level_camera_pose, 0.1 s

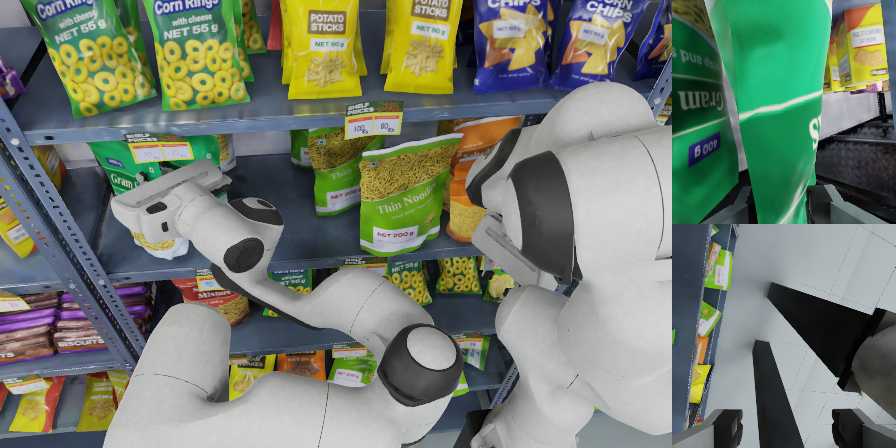R 323 800 577, -27 89 -36, 40 -23 -89, 51. L -349 621 698, -72 0 69, -69 -12 -72, 19. Camera 865, 0 74 68, 100 0 0
R581700394473589464540477411051 L413655425428500569431488428019

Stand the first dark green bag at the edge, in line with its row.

R581700394473589465540477411054 L413655424428500569431488428013
